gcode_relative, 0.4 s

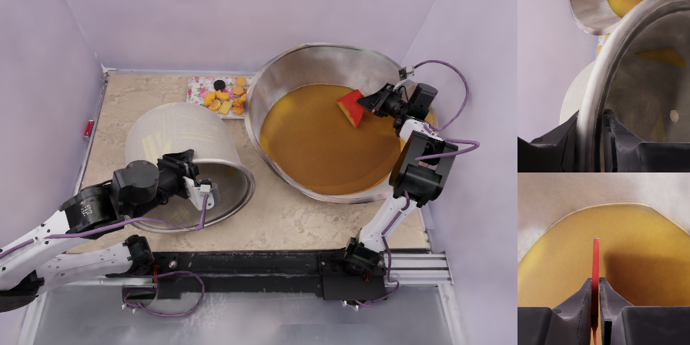R 503 -375 156, 83 48 -29, 25 -77 -59, 5. L 186 133 323, 70 -62 -36, -53 -11 -84, 19. Camera -172 10 965, 45 -4 -89, -1 -100 4

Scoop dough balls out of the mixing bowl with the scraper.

T1 G91 G1 X-8.9 Y-8.0 Z-22.4 A-14.9 B-7.7 C2.7 S0.0
T2 G91 G1 X0.0 Y0.0 Z0.0 A0.0 B0.0 C0.0 S0.0
